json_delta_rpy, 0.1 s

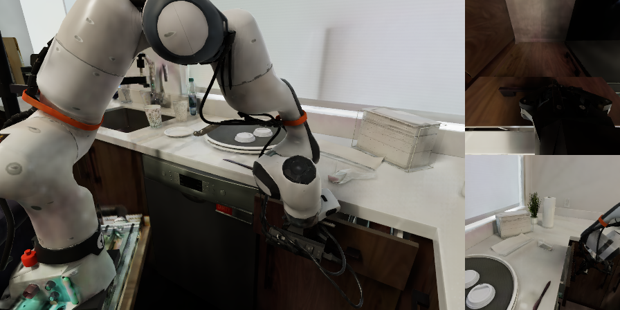R 573 101 -121, 27 34 -90, -78 62 0, 0. Camera 287 -493 432, 11 91 -39, 99 -12 0

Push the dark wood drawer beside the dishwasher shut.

{"arm": {"position": {"x": 4.0, "y": 5.1, "z": 0.2}}}
